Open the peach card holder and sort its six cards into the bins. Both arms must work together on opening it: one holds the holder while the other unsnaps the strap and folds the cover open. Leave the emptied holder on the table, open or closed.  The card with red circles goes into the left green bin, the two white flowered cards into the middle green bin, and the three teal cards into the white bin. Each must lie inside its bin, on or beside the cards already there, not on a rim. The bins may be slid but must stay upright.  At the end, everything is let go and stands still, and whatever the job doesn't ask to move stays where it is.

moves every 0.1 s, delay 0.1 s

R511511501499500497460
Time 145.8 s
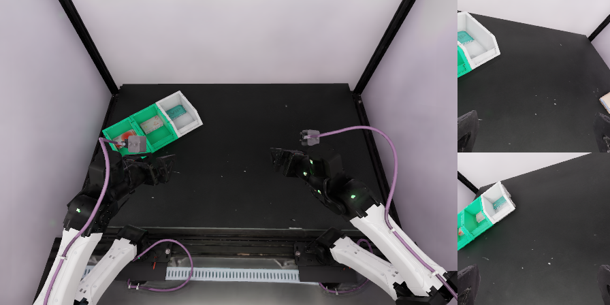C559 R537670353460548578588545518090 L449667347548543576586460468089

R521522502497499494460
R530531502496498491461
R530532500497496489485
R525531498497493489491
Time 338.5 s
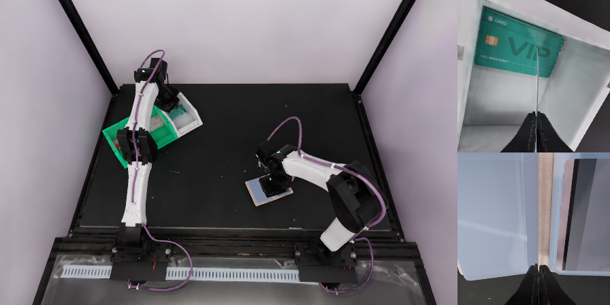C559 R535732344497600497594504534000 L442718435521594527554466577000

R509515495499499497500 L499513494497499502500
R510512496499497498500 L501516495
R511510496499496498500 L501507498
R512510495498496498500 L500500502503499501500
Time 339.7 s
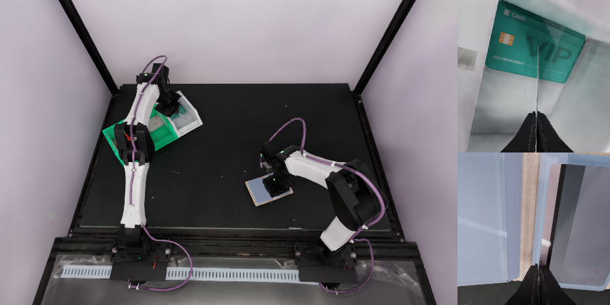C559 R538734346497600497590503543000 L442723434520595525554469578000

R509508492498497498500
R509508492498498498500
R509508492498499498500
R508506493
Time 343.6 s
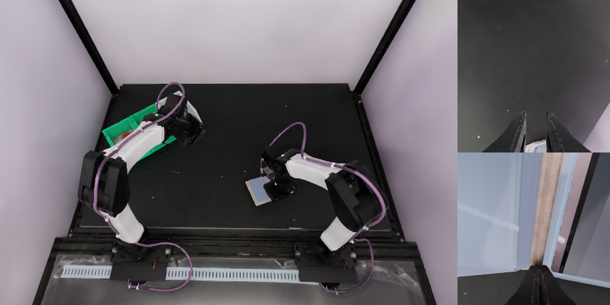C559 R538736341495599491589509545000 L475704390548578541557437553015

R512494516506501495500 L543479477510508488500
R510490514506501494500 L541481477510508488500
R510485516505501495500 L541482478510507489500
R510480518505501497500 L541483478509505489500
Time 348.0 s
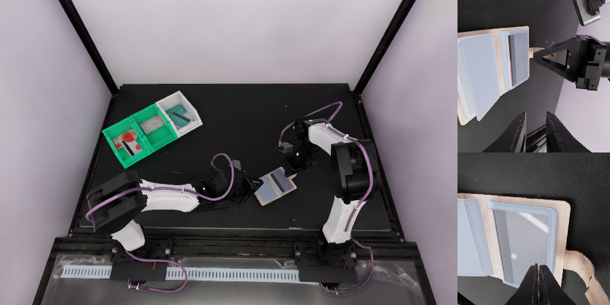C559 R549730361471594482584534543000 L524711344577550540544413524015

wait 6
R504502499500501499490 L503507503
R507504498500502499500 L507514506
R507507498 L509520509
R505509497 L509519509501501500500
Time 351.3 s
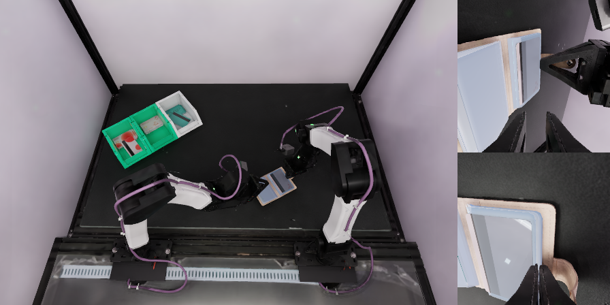C559 R551734362471594484584533543000 L529722348577550539544414524015

R500503496
R501503496
R501503496
R501504498 L503507502
R501505499 L507514504
R497505498498498499500 L511520505
R494505497498497499500 L512523506
R494504497498496498500 L511514506
R491505496498495498500 L511506506
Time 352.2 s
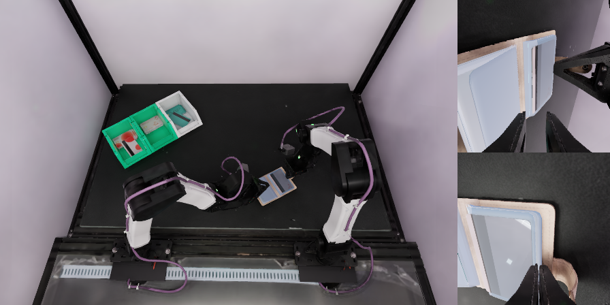C559 R551734362470594484584534542000 L531729349576553538546415525015

R488505495499494498500 L511503506
R488505495499494499500 L510503505
R486505494499494499500 L508506504
R485505494499494500500 L507507503
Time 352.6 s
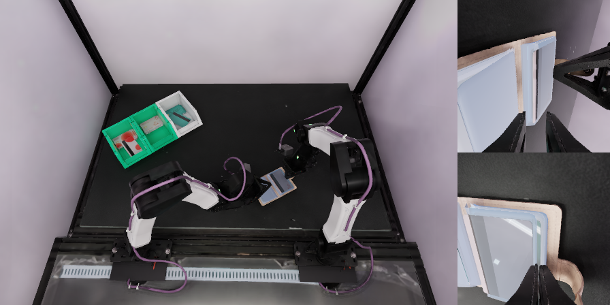C559 R550734361472594483584533544000 L533730350577551539545414524015

R484505494498494500500 L507506503
R485505494498494500500 L508507503
R485505493498495501500 L508508503
R485505494498496502500 L507507503
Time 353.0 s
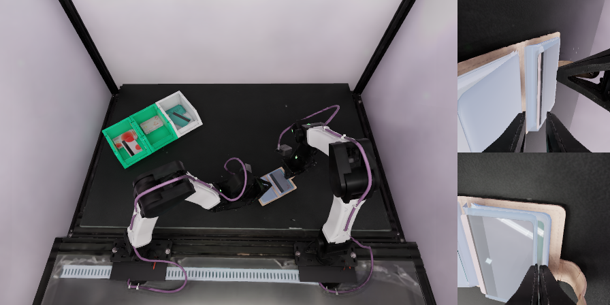C559 R549734361474595483583531546000 L534731350577551539545414524015

R487505495498496502500 L506505502
R489505495498497502500 L504503502
R490505495498497502500 L504501502
R490505496498498502500 L504502502
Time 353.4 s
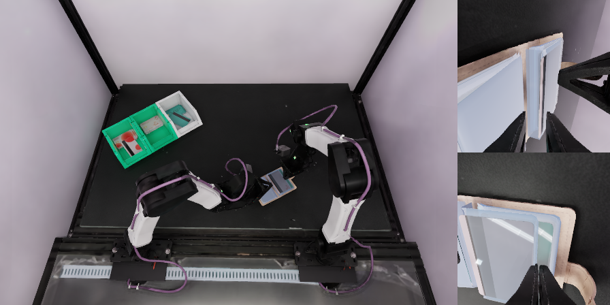C559 R549734361475595482583531547000 L534732350577551539545414524015

R490505496498498502500 L504502502
R490505496498498502500 L504502501
R490505496498497502500 L502502500
R490505496498498502500
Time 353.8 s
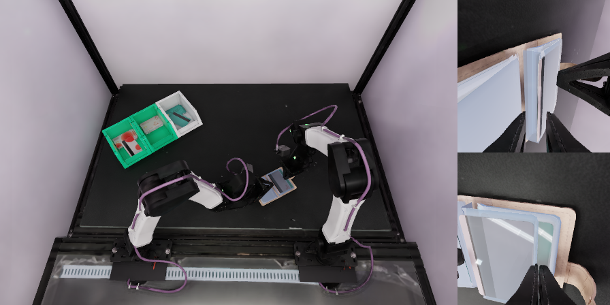C559 R549734361475595482583531547000 L535732351577550539544414524015

R490505496498498502500
R490505496498498502500
R490505496498497502500
R490505496498498502500
R490505496498498502500
R494504497498498502500 L501502500
R497504497498498502500 L501504501
R497504498498497502500 L502504501
R497504498498498502500 L502504501
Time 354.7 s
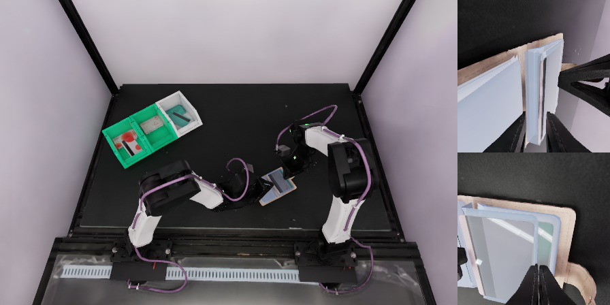C559 R549734361474595482583531547000 L536733351577550539544413524015

R497504498498498502500 L502504501
R497504498499498502500 L503503501
R497504498499497501500 L504503502
R497504498499497501500 L504501502
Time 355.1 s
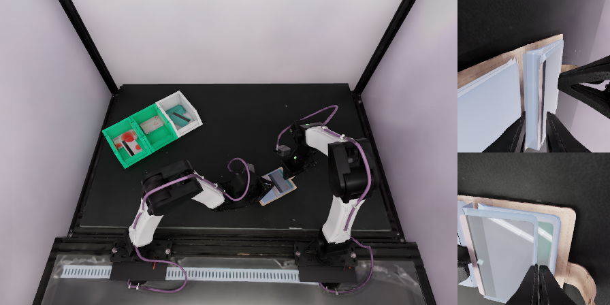C559 R549734361473595482583532546000 L537733352578549539544413523015

R497504498499497501500 L504501502
R497504498499497501500 L501502500
R497504498499497501500 L499504499
R497504498499497501500 L498505498
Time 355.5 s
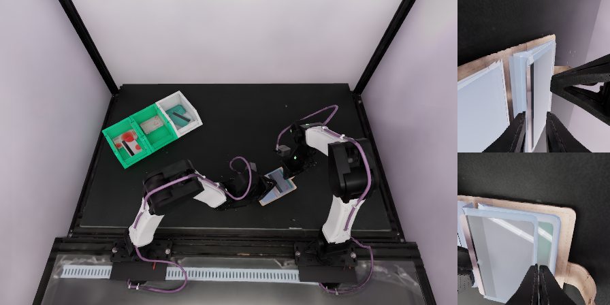C559 R549734361473595482583532546000 L539732353578548539542412523015

R497504498499497501500 L498505498
R497504498499497501500 L498505498
R497504498499497501500 L498505498
R497504498499497501500 L498504499
R497504498499497501500 L498503499
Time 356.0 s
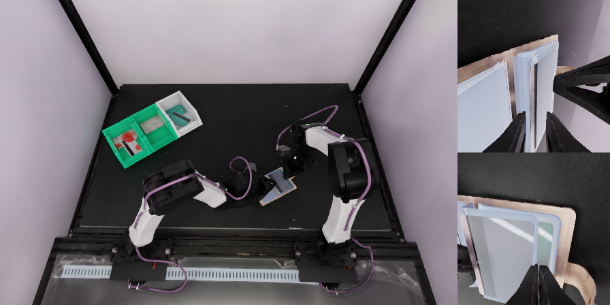C559 R549734361473595482583532546000 L538733352578550539544413524015

R497504498499497501500
R497504498499497501500
R497504498499498501500
R497504498499498501500
R497504498499497501500
R499505499499497501507 L500499500500500500495
R501507500499498501500 L500500500500500500495
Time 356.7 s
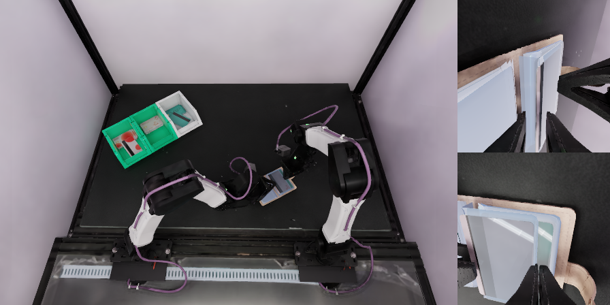C559 R549734361473595482583532547000 L538734352577550539544414524014

R503509501499498501500 L500499500500500500495
R505511501 L500499500501500500495
R504511501499497499500 L499498499501500498495
R503510500499497498500 L497497498502500497495
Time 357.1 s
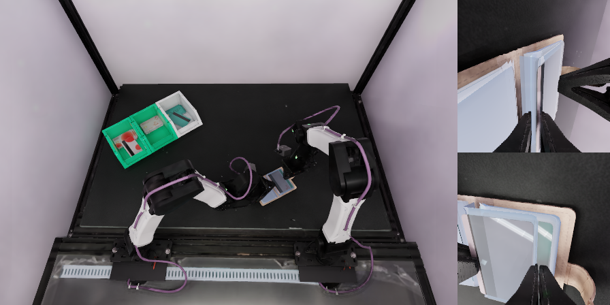C559 R549734361470594482582535546000 L538734352577550539544414524002

R504510500499497498500 L494497497504500494500
R504510500499497497500 L491496495505500491500
R503510499499497497500 L489495495506500489500
R504510500499497497500 L489494495506500489500
